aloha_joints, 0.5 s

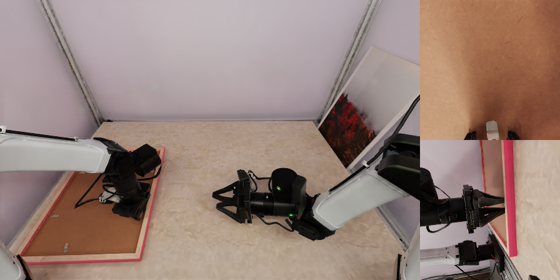R joints 51 106 31 63 -27 84, 217 -20 103, 20 96 -20, -5 -20 -98, 50. L joints -38 100 58 -49 0 -117, 224 224 24, -1 1 -100, 98 -20 -1, 20. Camera -86 3 579, 77 0 -64, 0 -100 0
[-0.662, 1.738, 1.012, -0.850, -0.004, -2.039, 0.22, 0.885, 1.854, 0.533, 1.091, -0.471, 1.460, 0.55]

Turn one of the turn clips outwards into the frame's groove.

[-0.668, 1.741, 1.002, -0.830, -0.007, -2.040, 0.10, 0.885, 1.854, 0.533, 1.091, -0.471, 1.460, 0.55]
